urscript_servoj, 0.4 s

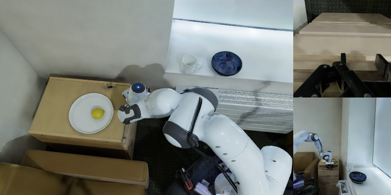R joints 14 58 -6 -98 30 160 -63, 650 97 125, 10 11 -99, -70 71 1, 50. Camera 205 331 1321, 35 -28 -89, -64 -77 -1
servoj([0.2509, 1.0045, -0.1019, -1.7053, 0.5270, 2.7965, -1.0946])
rq_move(105)

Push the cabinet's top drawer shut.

servoj([0.2733, 0.8924, -0.1310, -1.8095, 0.5214, 2.7826, -1.0848])
rq_move(0)
